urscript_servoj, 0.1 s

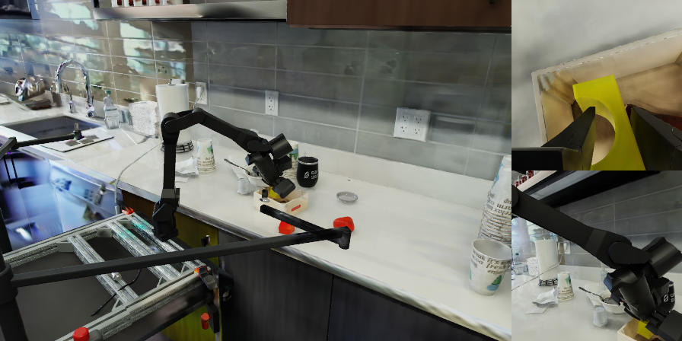R joints -34 96 67 -31 -20 -14, 369 -175 59, 57 3 -82, -19 -97 -17, 22. Camera -508 -985 616, 63 68 -38, 73 -68 0
servoj([-0.5863, 1.6842, 1.1677, -0.5447, -0.3447, -0.2466])
rq_move(190)

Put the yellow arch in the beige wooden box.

servoj([-0.5846, 1.6916, 1.1578, -0.5313, -0.3408, -0.2457])
rq_move(205)
